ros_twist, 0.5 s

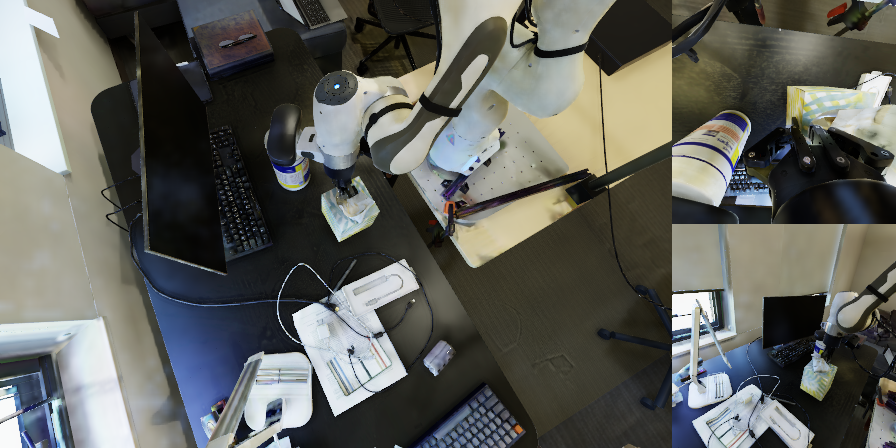R 388 -23 149, 0 11 -99, -1 99 11, 18. Camera 562 235 873, -16 -24 -96, -87 49 2

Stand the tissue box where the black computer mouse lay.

twist: {linear: {x: 0.000, y: 0.000, z: 0.000}, angular: {x: 0.00, y: 0.00, z: 0.00}}
gripper: {position: 0.017}
